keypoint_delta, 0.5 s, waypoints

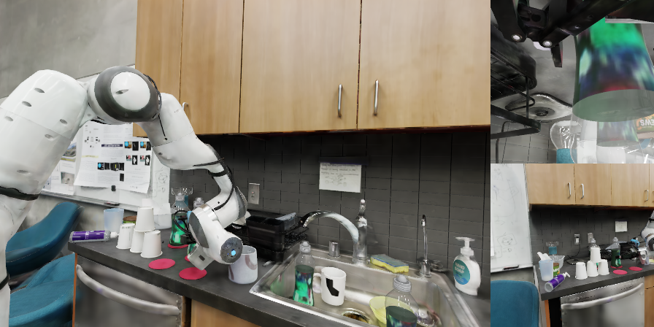R -179 287 936, -45 16 88, -89 -2 -45, 88. Camera 499, 0 0 100, 100 -4 0

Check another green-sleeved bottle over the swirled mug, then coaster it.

R545473429510513497506516504
